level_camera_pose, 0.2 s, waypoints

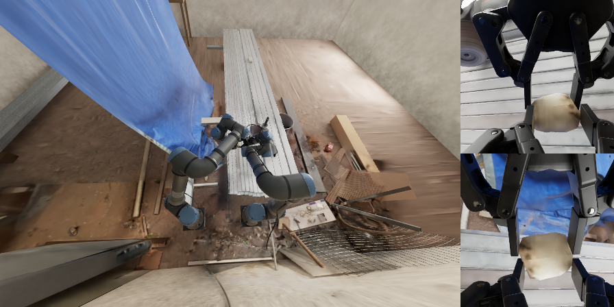R 120 978 687, -61 75 25, -2 -33 94, 49. L 96 960 676, 57 78 26, 6 28 -96, 48. Camera 1564, 3 86 52, 100 -4 0
R530745422439575525498467594049 L524740419557578526506528404048

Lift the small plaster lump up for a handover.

R530745422439575524498467594009 L524740419557578526506528404010
